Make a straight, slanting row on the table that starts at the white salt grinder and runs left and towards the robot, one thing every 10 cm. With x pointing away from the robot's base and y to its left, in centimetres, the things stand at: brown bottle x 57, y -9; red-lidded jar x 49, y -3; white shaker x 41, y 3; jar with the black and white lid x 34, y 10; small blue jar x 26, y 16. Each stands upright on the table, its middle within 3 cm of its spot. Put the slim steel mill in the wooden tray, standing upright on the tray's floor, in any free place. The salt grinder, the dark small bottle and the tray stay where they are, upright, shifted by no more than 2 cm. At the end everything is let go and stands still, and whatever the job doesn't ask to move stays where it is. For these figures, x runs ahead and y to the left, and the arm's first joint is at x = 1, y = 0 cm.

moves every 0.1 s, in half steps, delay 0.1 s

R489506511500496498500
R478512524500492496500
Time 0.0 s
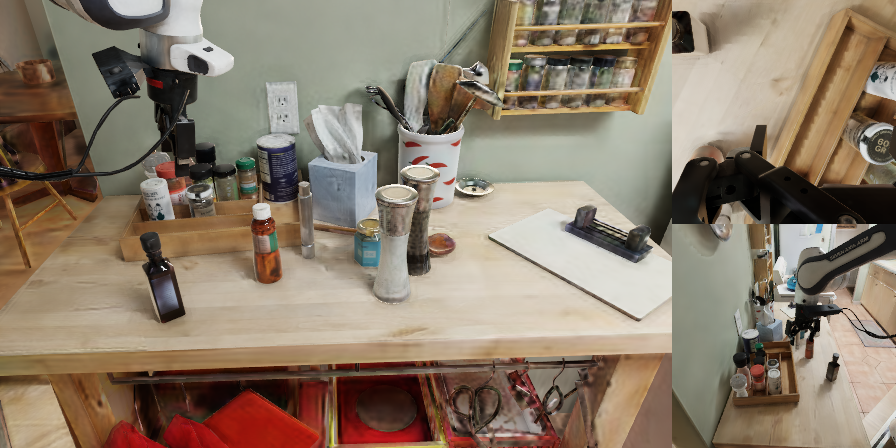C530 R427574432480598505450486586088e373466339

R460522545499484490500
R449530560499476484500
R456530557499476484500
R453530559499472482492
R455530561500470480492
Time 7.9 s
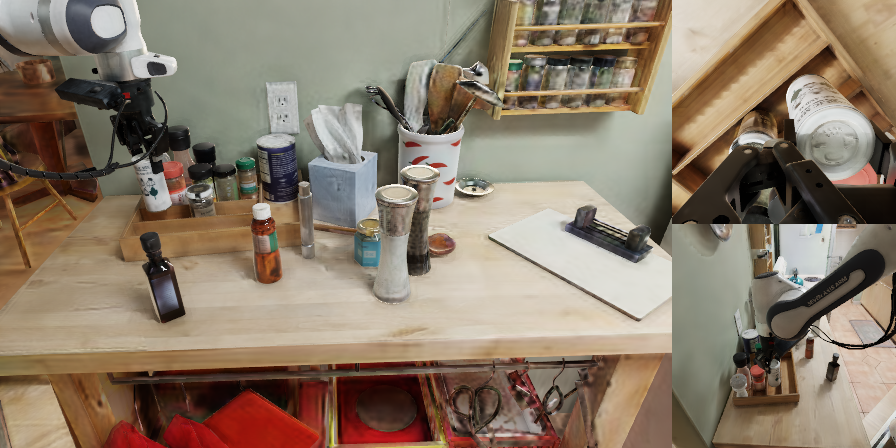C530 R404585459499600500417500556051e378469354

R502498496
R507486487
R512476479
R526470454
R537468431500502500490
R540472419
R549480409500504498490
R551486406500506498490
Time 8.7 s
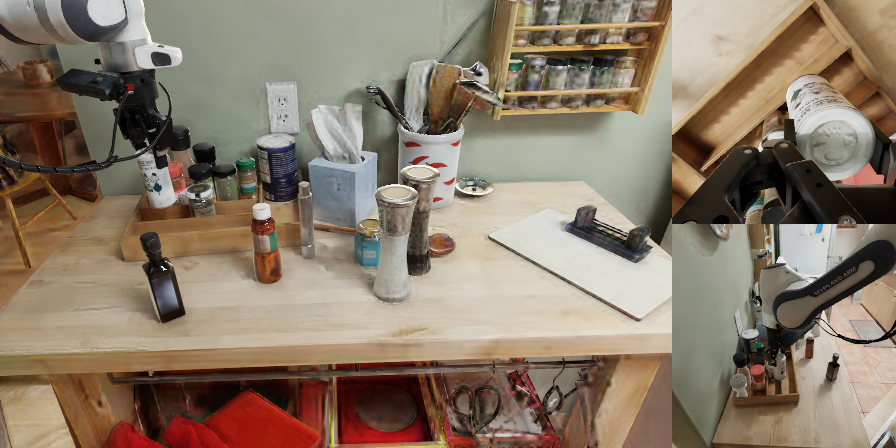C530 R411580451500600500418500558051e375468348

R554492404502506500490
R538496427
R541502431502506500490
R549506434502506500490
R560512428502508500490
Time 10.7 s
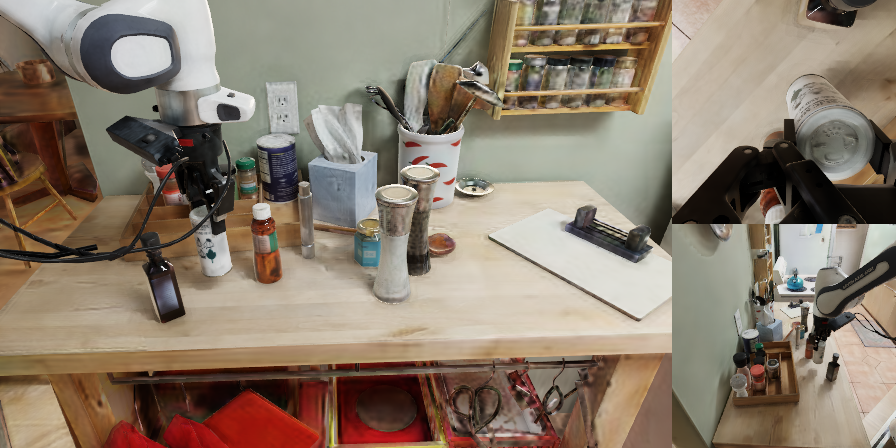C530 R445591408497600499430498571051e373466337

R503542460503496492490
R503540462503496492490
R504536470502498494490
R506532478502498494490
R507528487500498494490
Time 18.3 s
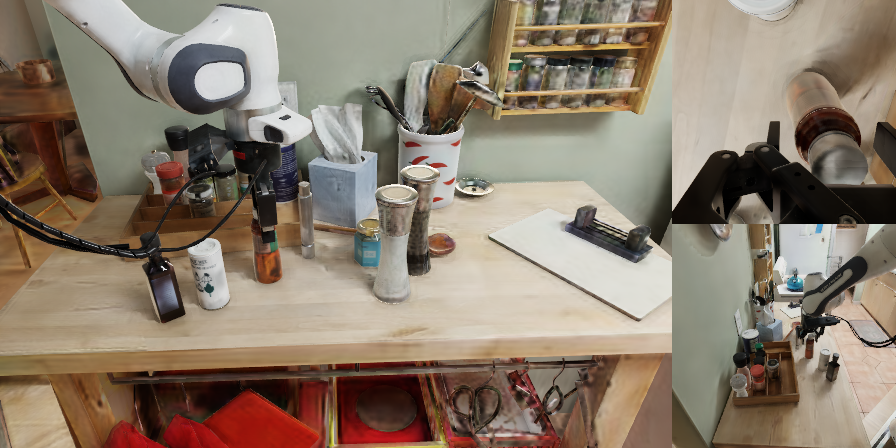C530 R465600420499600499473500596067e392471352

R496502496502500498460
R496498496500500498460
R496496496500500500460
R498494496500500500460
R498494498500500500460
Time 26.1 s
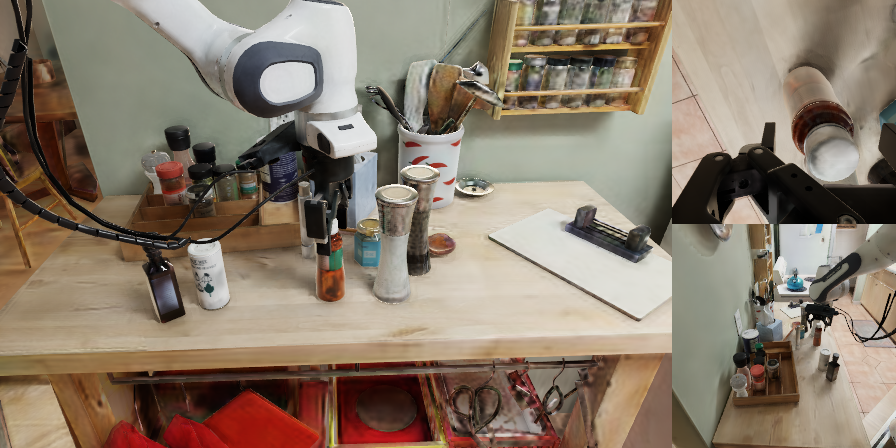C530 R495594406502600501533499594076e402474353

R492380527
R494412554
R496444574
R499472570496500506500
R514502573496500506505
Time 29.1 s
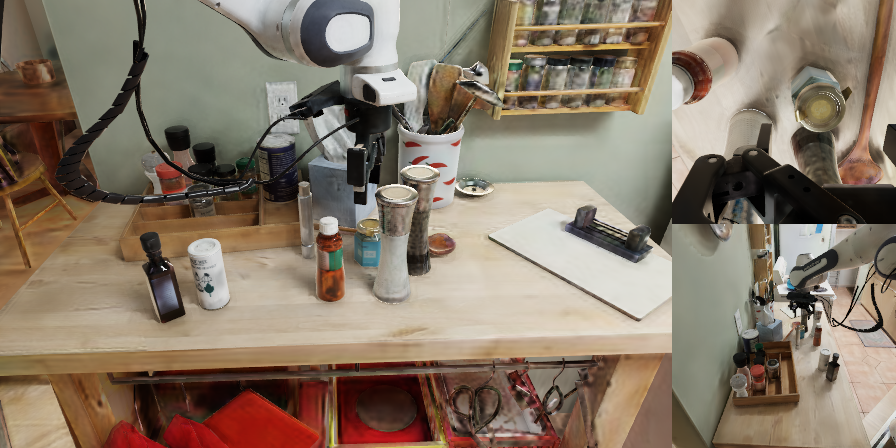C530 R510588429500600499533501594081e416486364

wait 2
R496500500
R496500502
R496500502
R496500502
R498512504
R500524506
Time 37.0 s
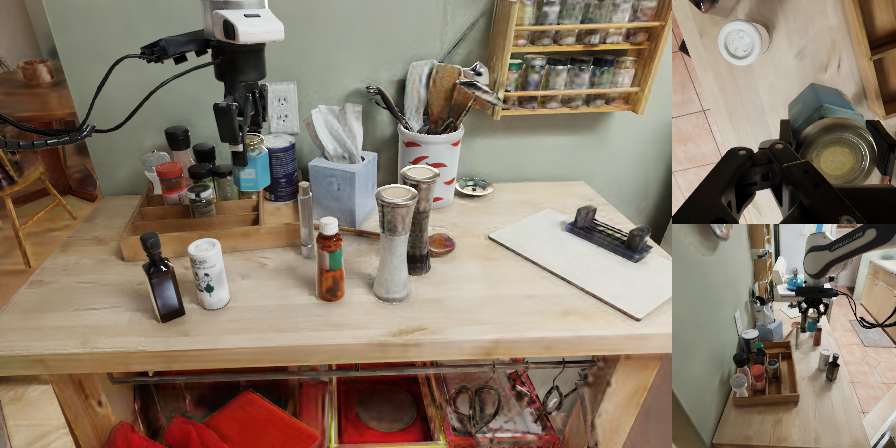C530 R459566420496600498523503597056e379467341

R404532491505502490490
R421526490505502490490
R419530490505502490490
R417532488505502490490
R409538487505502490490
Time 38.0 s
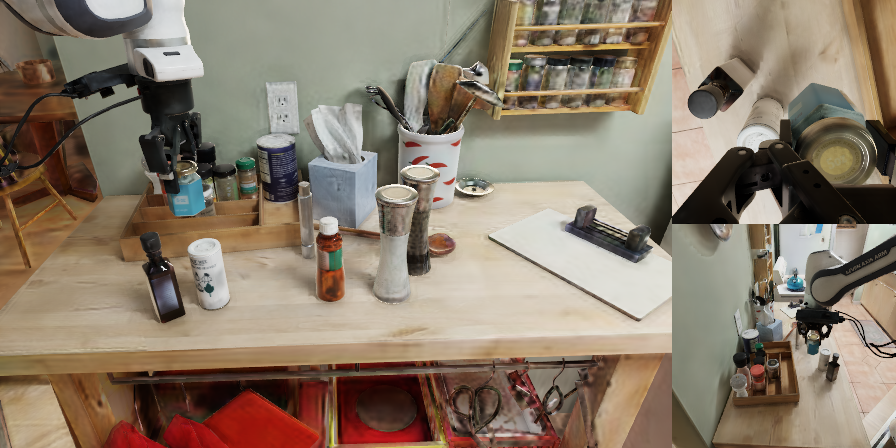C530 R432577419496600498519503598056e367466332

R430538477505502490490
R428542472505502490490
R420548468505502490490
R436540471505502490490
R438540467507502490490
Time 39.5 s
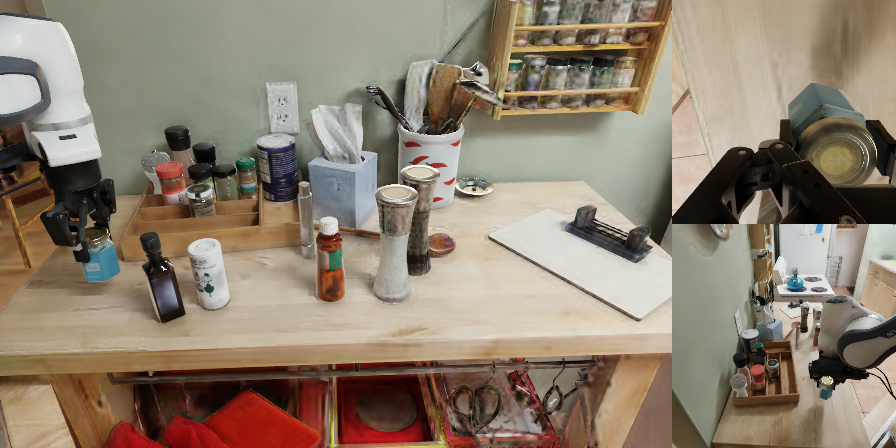C530 R395601407496600498515503599056e357468320

R482546475505504490490
R489536481505504490490
R495534486505504492490
R499534490505504492490
R503534492502504494490
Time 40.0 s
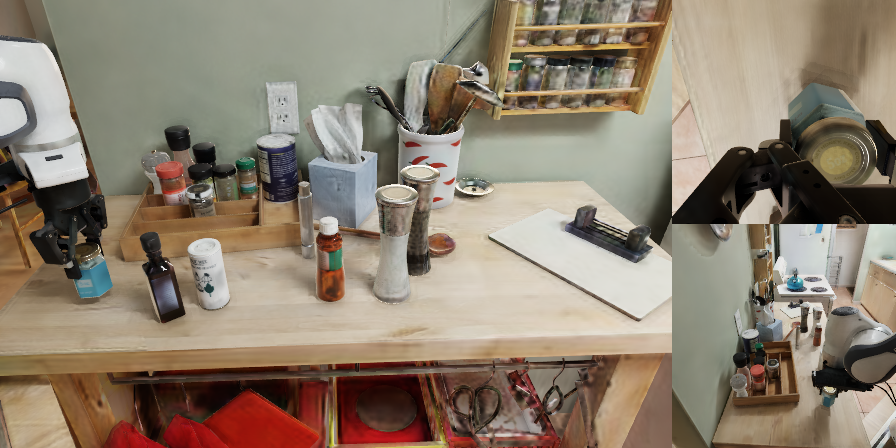C530 R392606405497600499515502599056e357468321

R503536492502504494490
R503534492502504494490
R505526488502504494490
R509520483503504492490
R509514483505504492531
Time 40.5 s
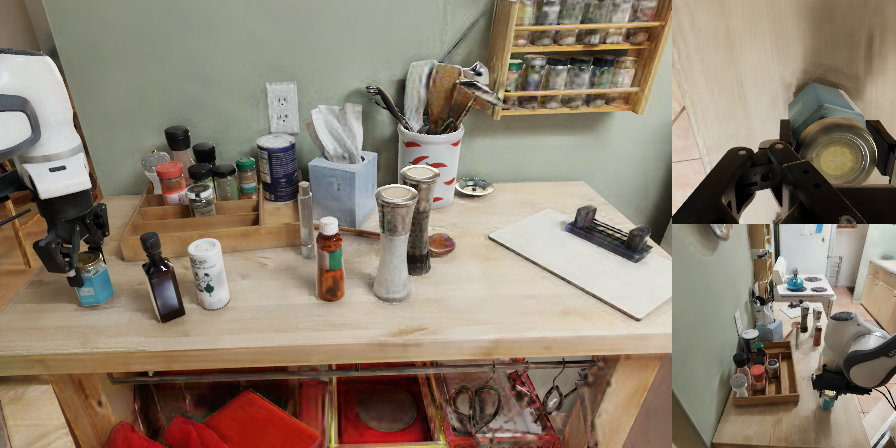C530 R392610405497600498515502599056e359467325

R509512485505504492531
R509510487505502492531
R509508487503502492523e481504492
R509510485503502492513e481504492
R509510485503502492500
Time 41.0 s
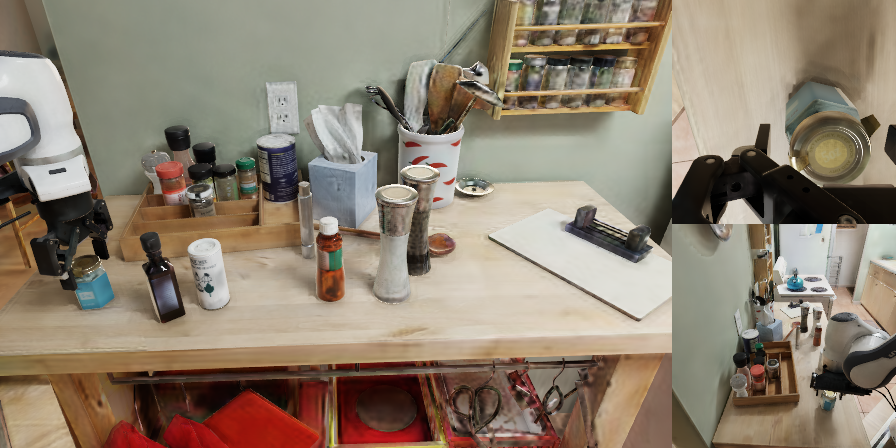C530 R392610405497600499516502599087e359467325

R511508485502502494500
R509504487
R507500492
R504496496
hold
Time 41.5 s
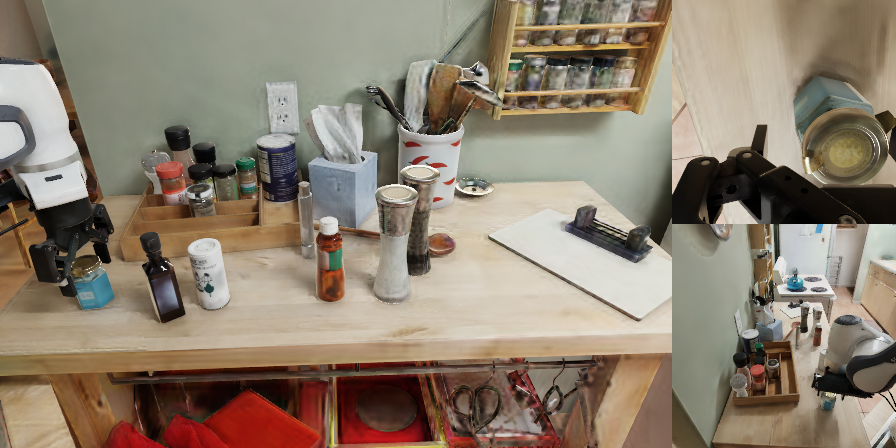C530 R393611403500600500517500599087e357467325

hold
hold
hold
hold
hold
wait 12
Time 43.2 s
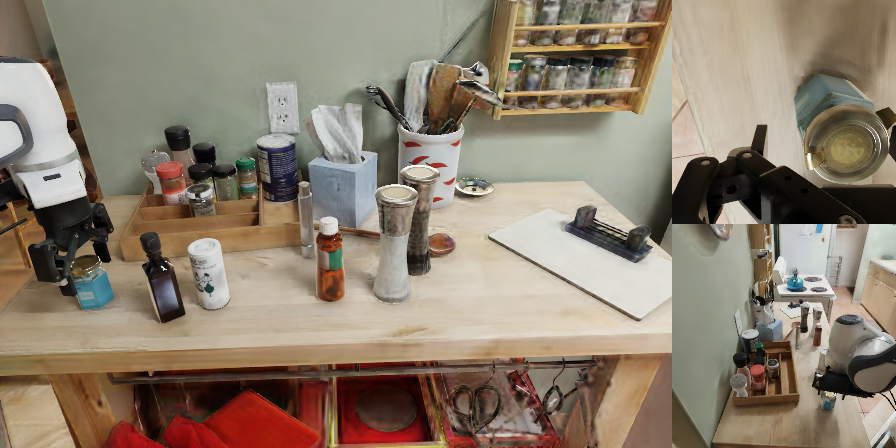C530 R393611402500600500516500599087e356468323

R500478504
R500454504
R504416520500490498500
R513384535502482494500
R527376564505468490495
R538382585503458488495
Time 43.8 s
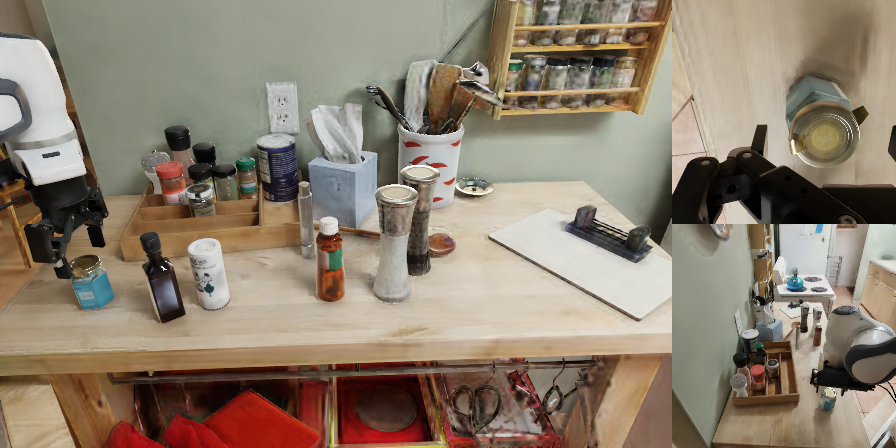C530 R392602406499600499511501599086e354469319

R541408589501454488494
R541432591499454490500
R537458573497462492500
R534472577497462492500
R532478583497460492500
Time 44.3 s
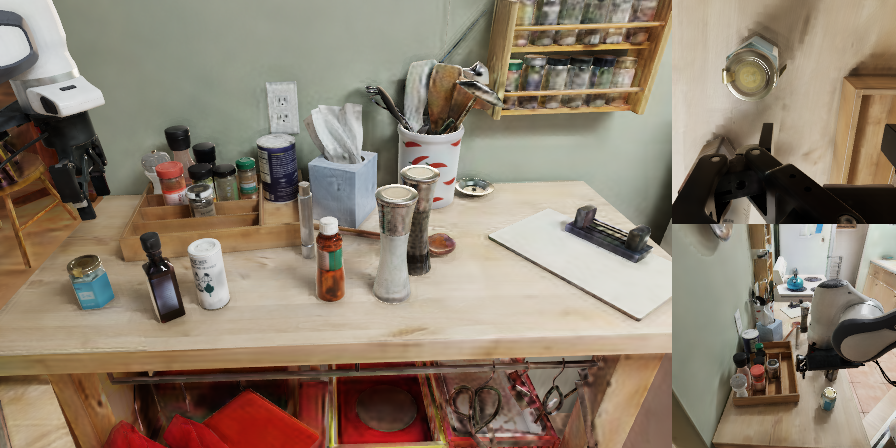C530 R397586422505600503481498598079e355469321

R529482570498466494500
R528482580499464492493
R529482587501460492493
R526486574501466492500
R526488584503464492500
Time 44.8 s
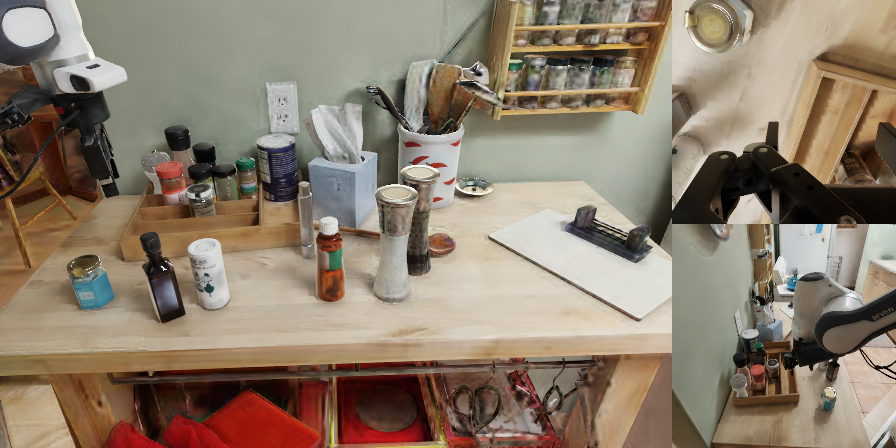C530 R399582435506600504459499591072e361467330

R527488592503460490500
R524490582505466490500
R523490592505464490500
R522488600507460490500
R519488594507464490500
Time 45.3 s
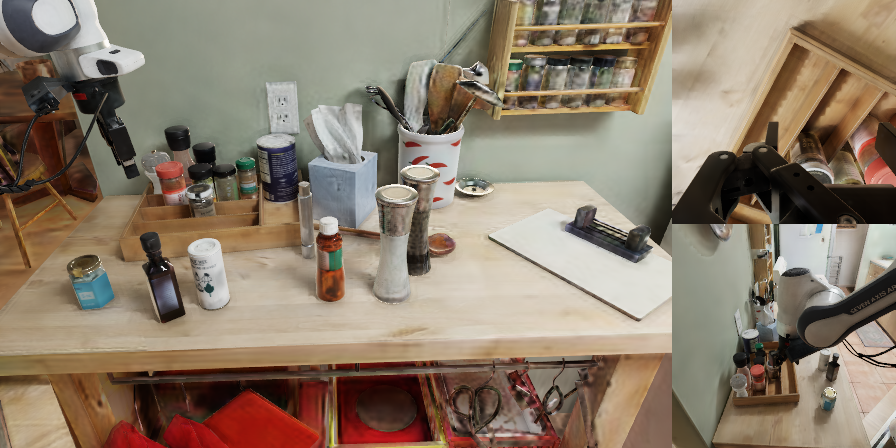C530 R402580447508599506440500580072e367466339

R518488600507464492500
R516488602507466492500
R514486601507468492500
R513490589507474492500
R510492579507478492500
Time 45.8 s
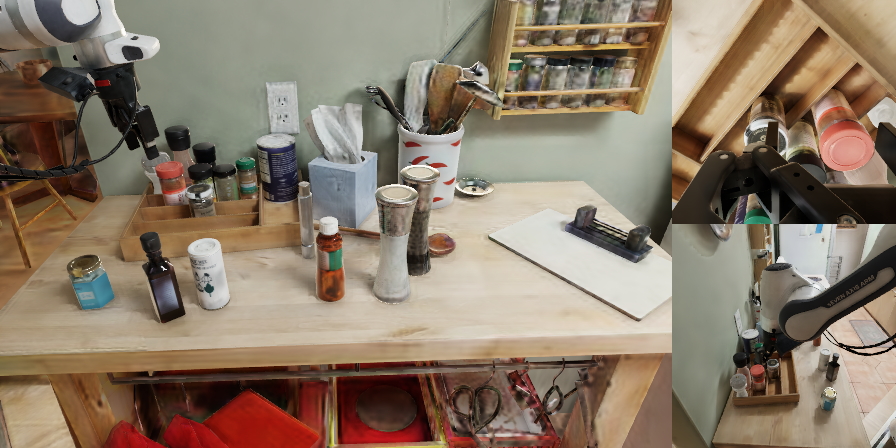C530 R404577460508599510426499568072e372467347

R509492567505482492500
R508492559505486492500
R506490553505488492500
R506492547504490494500
R505492540504490494500
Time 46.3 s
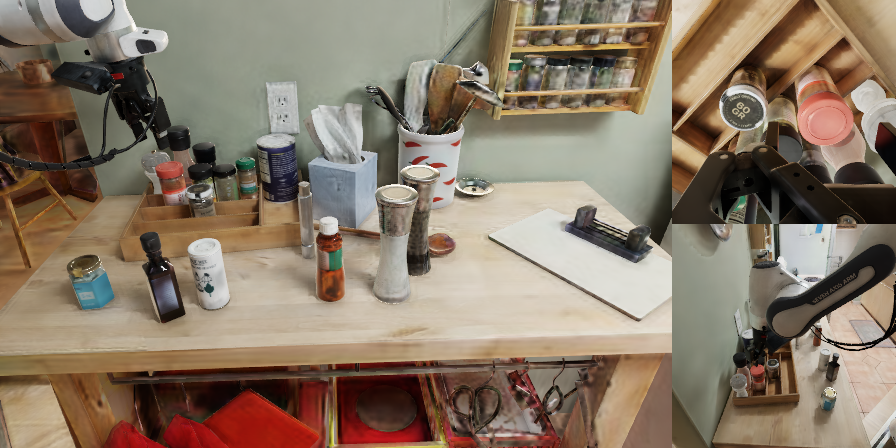C530 R405576470508599512420499561072e376469353

R505492537502492494500
R505492537503492492500
R503492534503492492500
R502494526502494494500
R502496520502496494500
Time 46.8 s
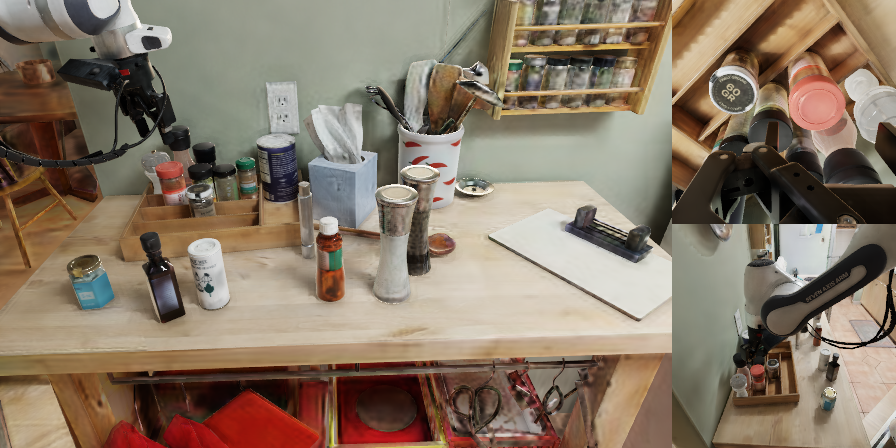C530 R406576474507599514418498558072e378469355

R503496516500498494500
R501496514500498494500
R501494512500498494500
R501494512500498494500
R501496510
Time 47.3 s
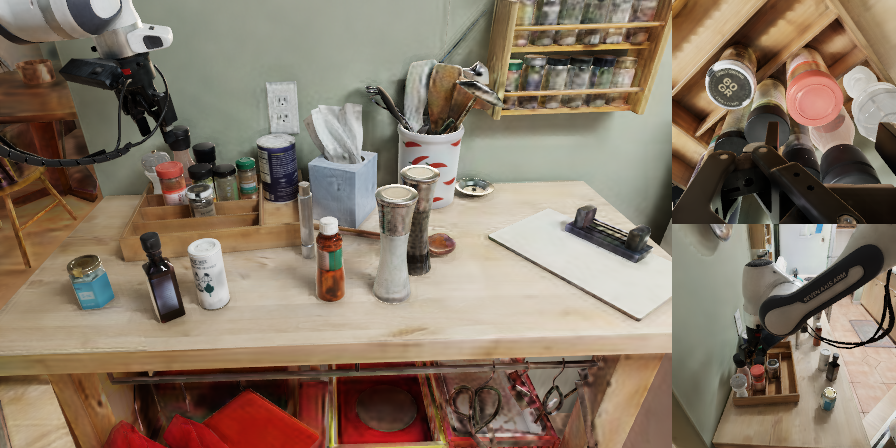C530 R406575475508599514417499556072e378470356

R500498506
hold
hold
hold
hold
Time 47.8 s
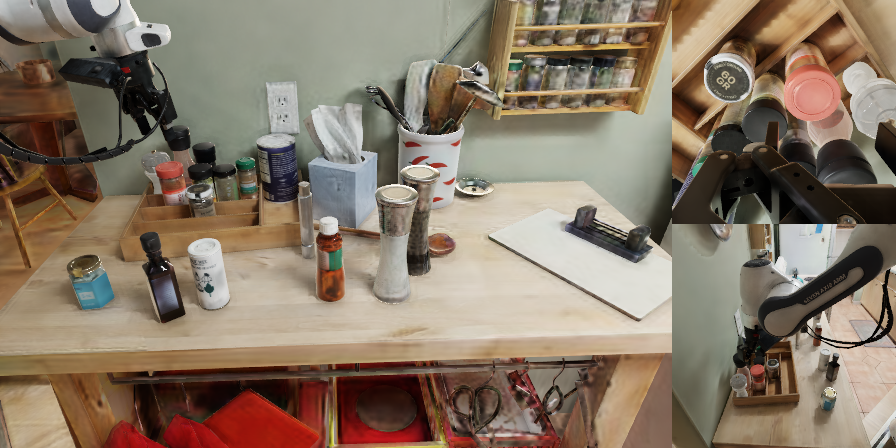C530 R406575476510599514417500556072e378470357

hold
hold
R502510498500496500500
R502518496500492500500
R502536496500488500500
R504550496502486500500
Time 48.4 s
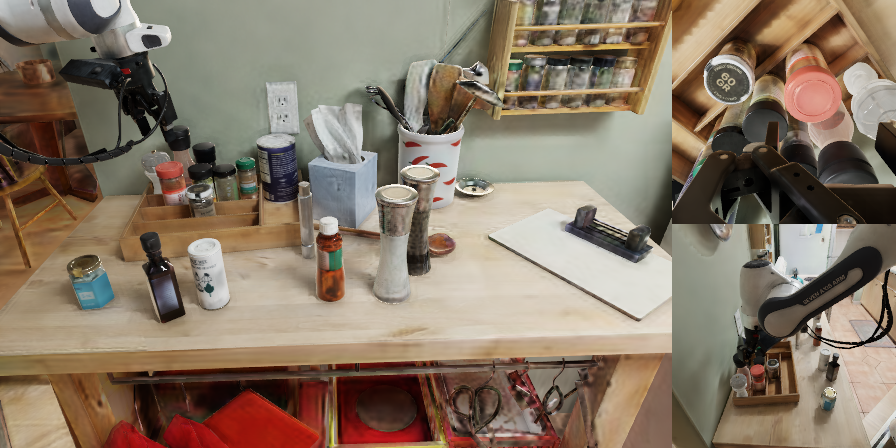C530 R406577475509599513417500556072e379470358

R504566498502486500500
R504576498504488498500
R504576498504490498500
R504574498504492498500
R502562500506496500500
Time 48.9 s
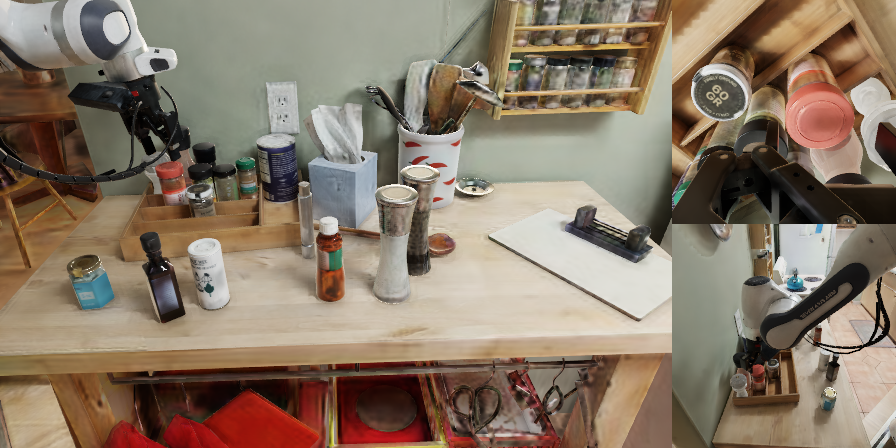C530 R406587475509599513415501552072e382472362

R502554500506498500500
R502542500
R500534498
R500522498
R500512496
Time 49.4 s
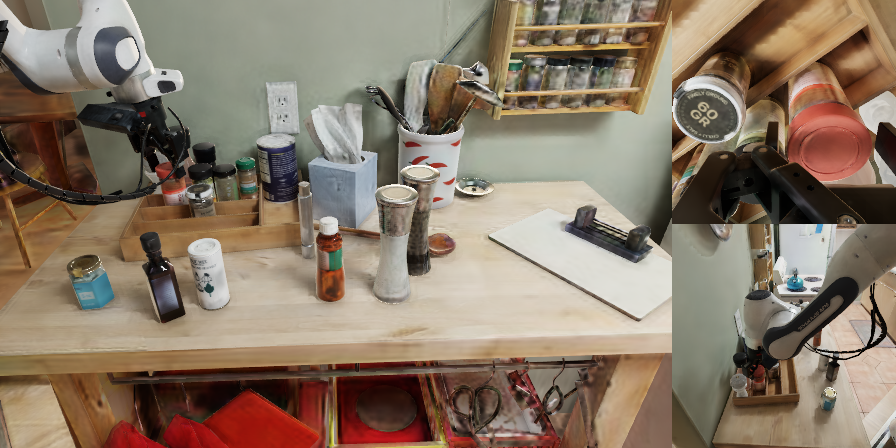C530 R407596476508599513414501551072e385474366

R500506496
R500502496
R500502496506500498460
R500502496506500498460
R500502494504500498460
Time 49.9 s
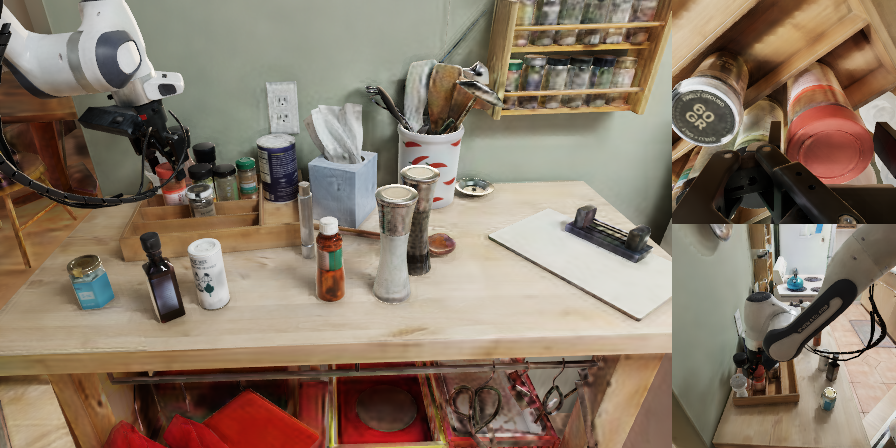C530 R407597476508599514414500551058e385475366

R501500492502500498460
R499500492500500498460
R499500492500500500460
R498500494500500500460
R498500494
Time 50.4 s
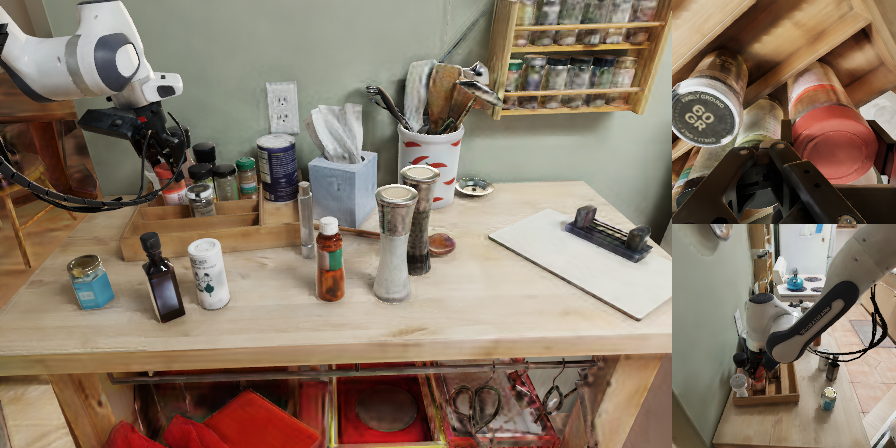C530 R407597476509598516414500551055e385474366

R498500494
R500500494
hold
R500492498
R500484498
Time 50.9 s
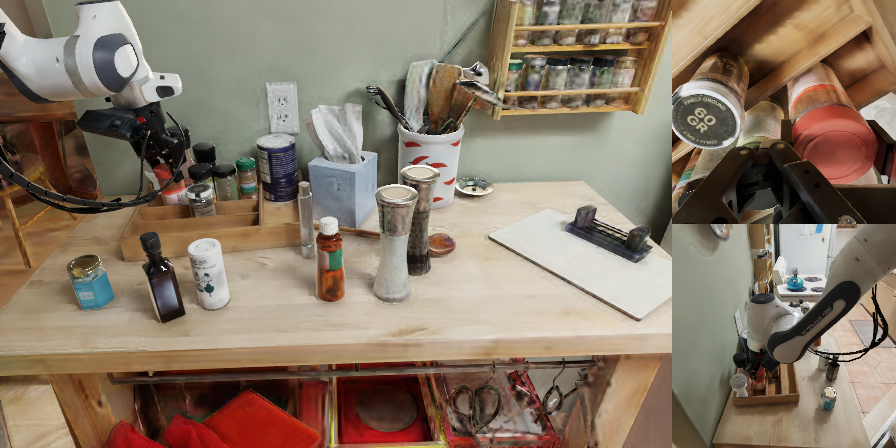C530 R407597475509598516414500551055e384474365

R500464498
R500444500
R500418502
R498400504
R498416506
R496440506
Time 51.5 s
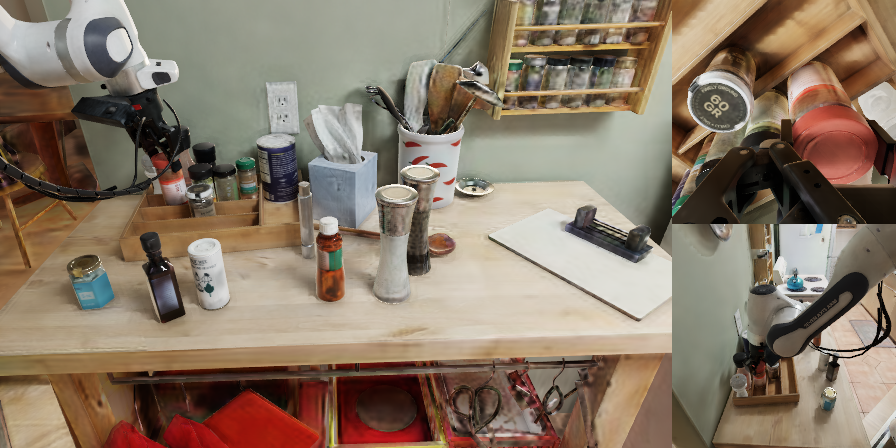C530 R408588475511598516415500553055e382472361

R494466506498494504490
R491482509498494504490
R491486511498494504490
R491486513498496504490
R493486513
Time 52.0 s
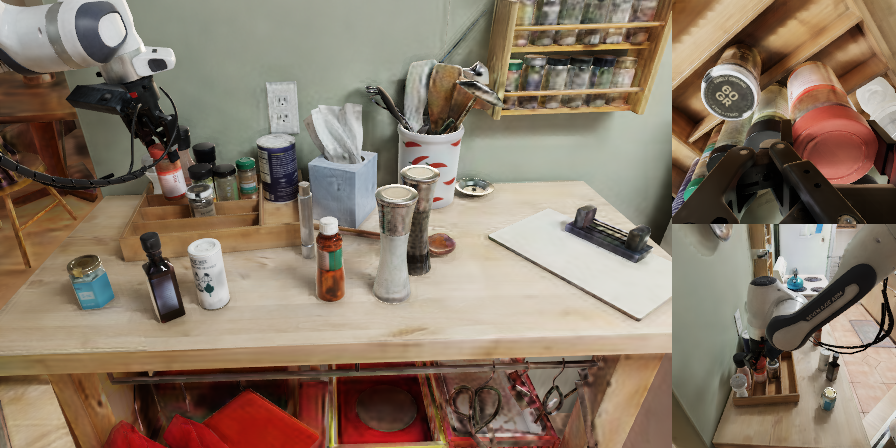C530 R407585474510598515414501552055e380471359

R497488514
R501492510
R504500506
R506504502
R504506502
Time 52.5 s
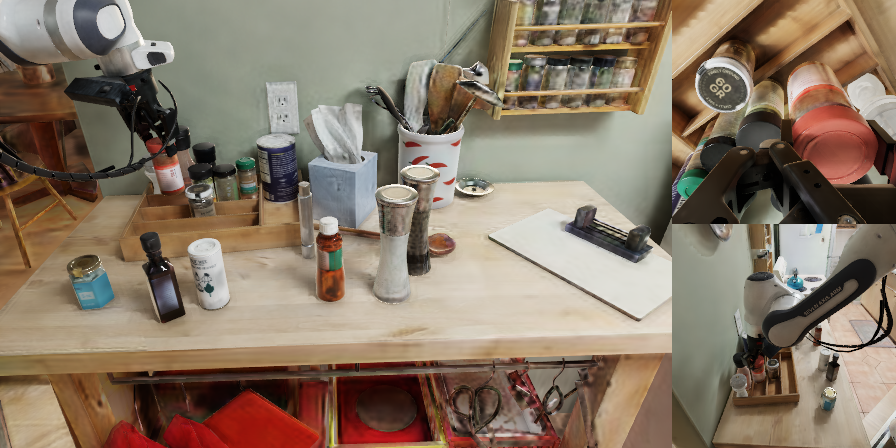C530 R406583475509598515414500551055e380471359

R502506502
R500506504
R500504504
R500500502
hold
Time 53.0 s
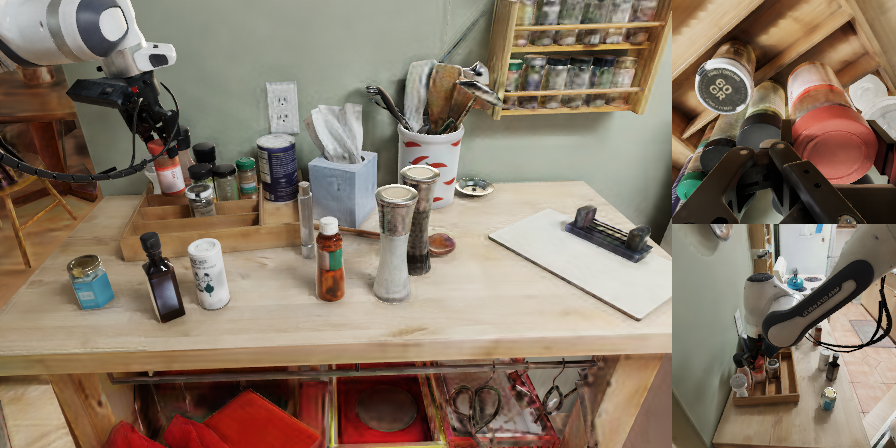C530 R407584475509599515414500551055e380471359

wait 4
R500472500
R500446500
R500400496
R501364490
R504352474
